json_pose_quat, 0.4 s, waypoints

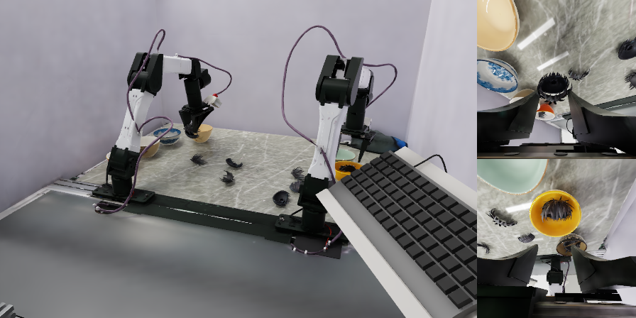R 308 -370 122, 2 0 -100, -19 -98 0, 77. L 401 245 119, 12 -8 -99, -50 -86 1, 61. Camera -875 -388 592, 87 30 -40, 32 -95 0
{"right": {"position": [0.308, -0.370, 0.122], "rotation": [0.002, 0.995, -0.096, 0.008], "gripper": 0.077}, "left": {"position": [0.401, 0.245, 0.119], "rotation": [0.021, 0.963, -0.261, 0.067], "gripper": 0.061}}

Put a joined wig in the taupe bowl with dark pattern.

{"right": {"position": [0.309, -0.370, 0.122], "rotation": [0.002, 0.995, -0.096, 0.009], "gripper": 0.078}, "left": {"position": [0.342, 0.405, 0.146], "rotation": [0.001, 0.999, -0.034, 0.005], "gripper": 0.054}}
